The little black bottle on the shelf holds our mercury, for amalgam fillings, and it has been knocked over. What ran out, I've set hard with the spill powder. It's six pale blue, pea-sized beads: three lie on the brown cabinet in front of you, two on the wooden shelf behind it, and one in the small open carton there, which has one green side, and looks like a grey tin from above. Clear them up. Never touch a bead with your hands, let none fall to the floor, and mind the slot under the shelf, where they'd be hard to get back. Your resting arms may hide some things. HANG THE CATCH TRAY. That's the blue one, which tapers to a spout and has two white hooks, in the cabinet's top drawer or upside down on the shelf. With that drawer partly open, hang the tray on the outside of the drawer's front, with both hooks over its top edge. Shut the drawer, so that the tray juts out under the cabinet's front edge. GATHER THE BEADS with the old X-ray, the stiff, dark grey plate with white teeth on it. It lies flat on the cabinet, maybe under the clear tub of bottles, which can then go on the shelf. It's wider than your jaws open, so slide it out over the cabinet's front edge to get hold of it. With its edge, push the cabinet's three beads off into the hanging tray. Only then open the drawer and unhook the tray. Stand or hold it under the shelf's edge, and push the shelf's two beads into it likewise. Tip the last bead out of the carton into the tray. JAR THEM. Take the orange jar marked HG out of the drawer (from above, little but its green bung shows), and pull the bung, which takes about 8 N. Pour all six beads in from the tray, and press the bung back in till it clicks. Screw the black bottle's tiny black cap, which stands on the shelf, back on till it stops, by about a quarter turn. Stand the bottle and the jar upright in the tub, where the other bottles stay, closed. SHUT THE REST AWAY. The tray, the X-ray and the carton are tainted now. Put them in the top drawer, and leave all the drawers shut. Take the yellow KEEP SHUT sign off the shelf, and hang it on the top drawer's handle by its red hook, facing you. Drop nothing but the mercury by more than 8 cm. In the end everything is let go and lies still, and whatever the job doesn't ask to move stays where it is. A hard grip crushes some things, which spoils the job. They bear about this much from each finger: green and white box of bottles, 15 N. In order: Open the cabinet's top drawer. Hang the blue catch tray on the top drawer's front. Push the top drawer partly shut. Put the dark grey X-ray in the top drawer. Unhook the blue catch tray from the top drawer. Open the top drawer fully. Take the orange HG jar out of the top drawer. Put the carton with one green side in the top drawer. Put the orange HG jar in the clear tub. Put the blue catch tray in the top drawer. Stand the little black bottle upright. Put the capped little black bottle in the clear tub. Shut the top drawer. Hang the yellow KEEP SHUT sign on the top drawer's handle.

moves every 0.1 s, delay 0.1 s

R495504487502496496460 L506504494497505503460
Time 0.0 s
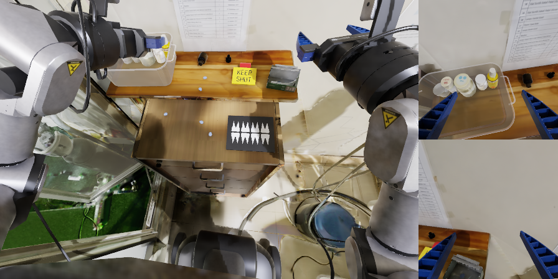C565 R555570348494526596600498506102e565592229 L445574361519557580597501476102e391566267

R490508473504491493460 L512508488494509505460
R490512470504491493460 L511507489494509505460e489478504
R492513470504492492460 L511508489494509505460e487473504
R489513468504490492467e521493453 L510508488494510507471
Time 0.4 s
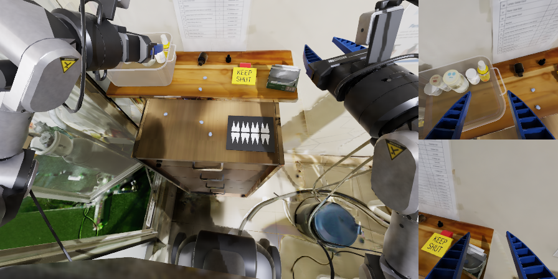C565 R552572341487522597598490515058e568593219 L449577357524563574594503466057e390563268

R491512471503491493483e521490458 L511508488494509506486
R491513470503491492500 L511507489494509506500e496479506
R488512467505490491500 L512509487493510506500e495474507
R490513470504492492500 L509507489495509506500
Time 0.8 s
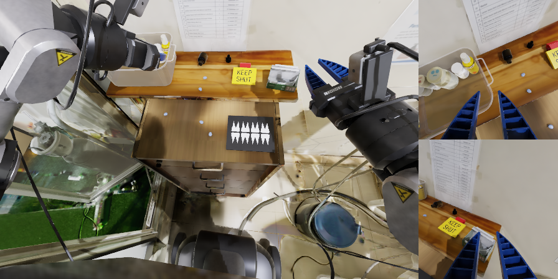C565 R546576328474517595593476529025e576589201 L455581351528573562587508451028e388554271

R490514470503492493500 L511507489494509506500
R488513468504490492500 L512509487493510506500e503482509
R490513470503491492500 L513507489494509505500e501479507
R490514470502491492500 L509507489495509506500
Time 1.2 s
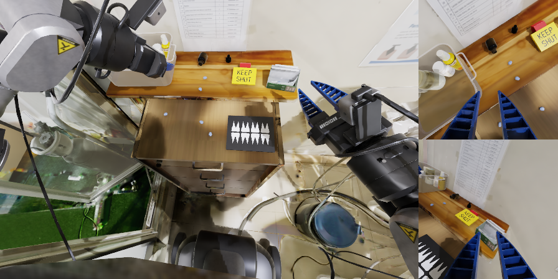C565 R541580316464514592585464538025e584579186 L459584346530580552578510439028e389548274

R488513467503490492500 L512508487494510506500
R489513470503491493500 L511508488494509505500
R489514469503490492500 L510508487494509505500e505481508
R488514467504489491500 L509509484493510506500e504478507
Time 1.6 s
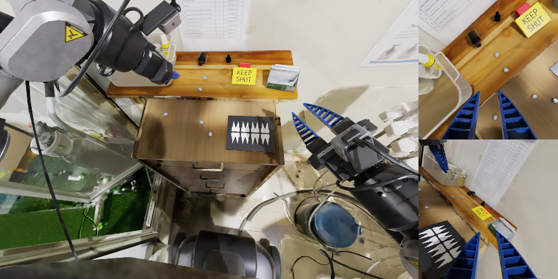C565 R536583304454513588574452546025e593564179 L464587340530587541568511428028e391544277

R490515470502491492500 L505507487494509506500
R489516471502491493500 L504508484494509506500
R487515469504490492500 L503511480493510506500
R489516472503491492500 L503510481494509505500e502484503
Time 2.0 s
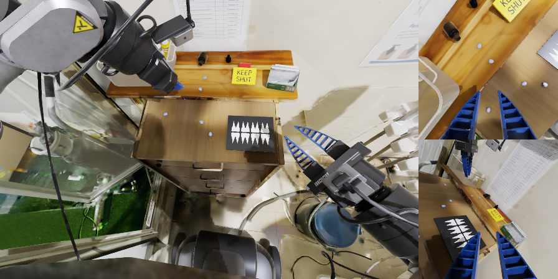C565 R531587292443514581561441553025e601551179 L466591333526592528556509418028e393539280

R485520480502492493500 L499509481494509505500e499480501
R479524484503492493500 L494508480495509506500
R476525486504492494500 L495510477494509506500
R475525491504492495500 L494511475494510506500
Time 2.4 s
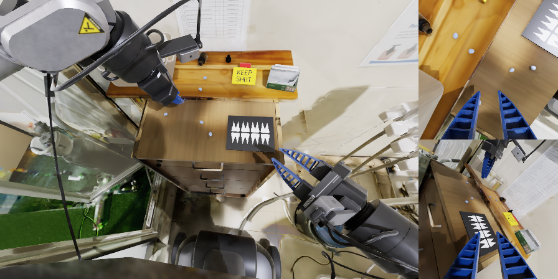C565 R525595285436517575548433556025e602548181 L465594326523596519546506411028e394534281

R475526495503493495500 L494511474494509505500e498486499
R474526497503493494500 L493511474494509505500e498483498
R483516498502496497500 L493506485497506504500
R483516499503496497500 L494507483496506504500
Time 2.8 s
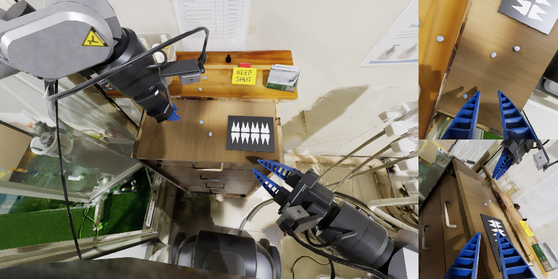C565 R514606282430519569536426558025e601558187 L462599315517598507533501405028e394530280

R478522497503494495500 L493509477495508505500
R474527496503493495500 L492511474494509505500e501488500
R482516498502495497500 L495508482496506503500e502484500
R482517498502495497500 L493506484496506504500
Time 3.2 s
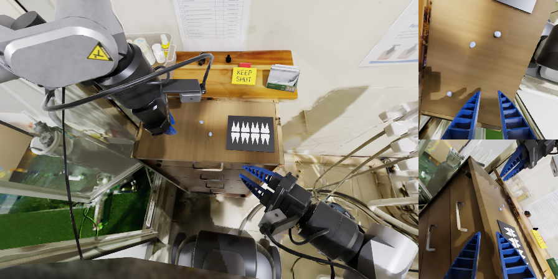C565 R505614280426521564527422557025e598566191 L460603306511599499523496403028e394529280

R478522498503494495500 L493508478495509505500
R474527496503493494500 L492511474494510506500
R483517498503496497500 L495508482496506504500e504489502
R483517498502496497500 L495508481495506504500e505486502
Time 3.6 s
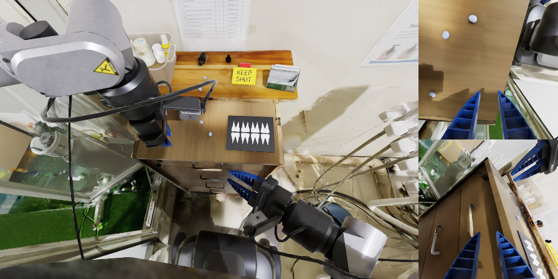C565 R497623279423524558517419556025e595572197 L457606298504600492512491401028e395527281

R478523498503494495500e491515519 L491508479495508505500
R473526498503493495500 L491511474494510505500
R483517498502495497500 L495507482496506503500
R486512506502497498500 L495508480495506504500e508491504
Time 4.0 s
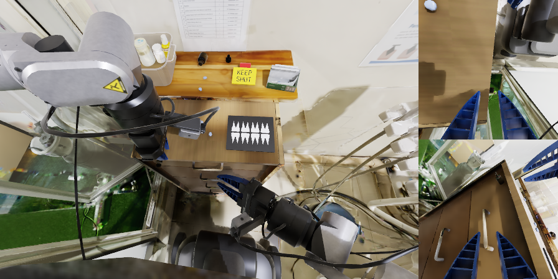C565 R489631278420527553508416554025e591578203 L454609290497599485502485401028e397524282

R486513512501498498500 L493509477494508505500e511489505
R485513513501498498500 L492509478495509505500
R489510509 L494507484497506504500
R492507509 L497503491498503502500
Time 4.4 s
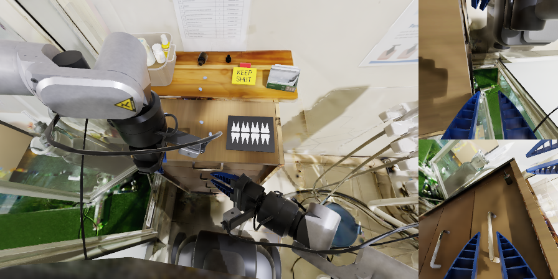C565 R484636282419528552504415553025e588582208 L451613282489597479494478403028e400522283

R494505510 L499501497e506487501
R495504510 Le506484500
R496503508 L499499502
R496503507
